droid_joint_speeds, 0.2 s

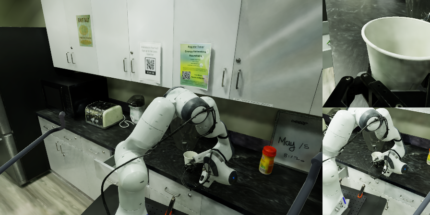R joints -46 31 6 -131 73 111 19, 471 -112 54, 50 79 -36, 84 -54 0, 72. Camera -542 -394 841, 84 40 -36, 43 -90 0

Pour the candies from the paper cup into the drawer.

[0.00, 0.04, 0.00, 0.03, 0.00, 0.00, -0.01, 0.18]
